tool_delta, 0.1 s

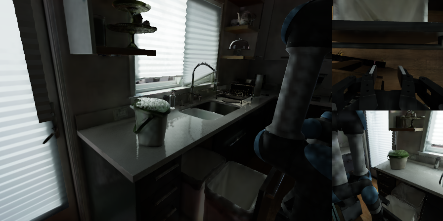R 640 496 678, -15 98 14, 70 0 72, 38. Camera 479, 1 30 95, 100 -3 0

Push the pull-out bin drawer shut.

R501500505500500500500
